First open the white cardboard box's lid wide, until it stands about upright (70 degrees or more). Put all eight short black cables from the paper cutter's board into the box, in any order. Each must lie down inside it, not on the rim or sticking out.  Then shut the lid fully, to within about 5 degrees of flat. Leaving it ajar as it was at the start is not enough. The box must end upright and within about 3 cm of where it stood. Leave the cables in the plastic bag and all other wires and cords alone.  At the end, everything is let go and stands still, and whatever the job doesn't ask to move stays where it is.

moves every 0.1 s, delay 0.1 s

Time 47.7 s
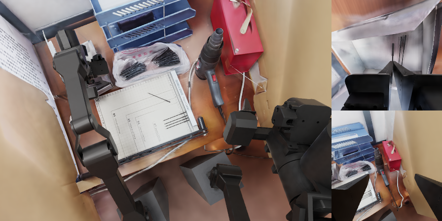C577 R550603279507557582600501491086 L424691328477595520524525406000

L501518500497500498516
L500506500499500500516
L500499501500500500513
hold
hold
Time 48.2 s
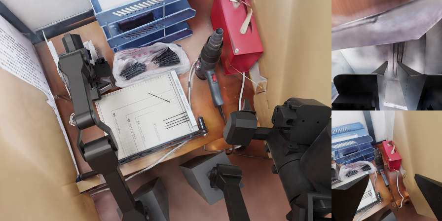C577 R550603279507557582600501491086 L425697327479596516525521405015

hold
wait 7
L501486499502500501500
L503473499504500502500
L507461498505501502500
L511456498505502502500
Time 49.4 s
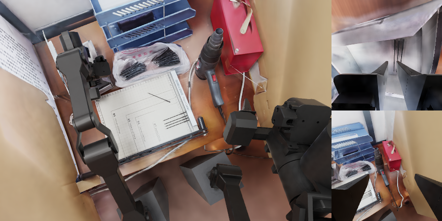C577 R550603279507557582600501491086 L425690327478596519524524406015

L527469493499507500500
L541484489494511497500
L557497485489515495500
L564501483488518494500
L568501483490519495500
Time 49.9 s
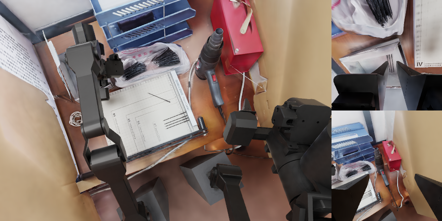C577 R550603279507557582600501491086 L444679322484598515509517402015

L567501482492519496500
L566502482493518496500
L567501482493519496500
L566501483494518496500
L563500483494518496500
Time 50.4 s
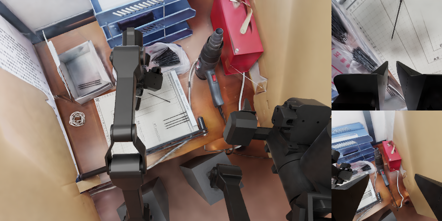C577 R550603279507557582600501491086 L477680313495600505478504403015

L548501487495514497500
L535500490496510498500
L516500495498505499500
L506500499
hold
